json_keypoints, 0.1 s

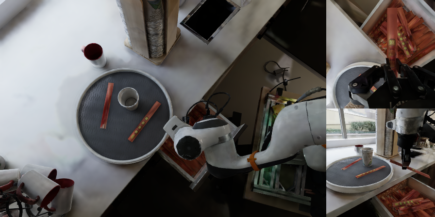R 468 87 115, 1 -30 -95, -29 91 -29, 17. Camera 524 262 1131, 6 -23 -97, -97 -26 0
{"arm": {"points": [466.9, 123.8, 228.9, 473.7, 70.6, 120.0, 463.0, 104.0, 109.2]}}

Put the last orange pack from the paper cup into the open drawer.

{"arm": {"points": [454.7, 136.5, 196.1, 463.8, 86.8, 86.8, 455.7, 103.8, 80.2]}}
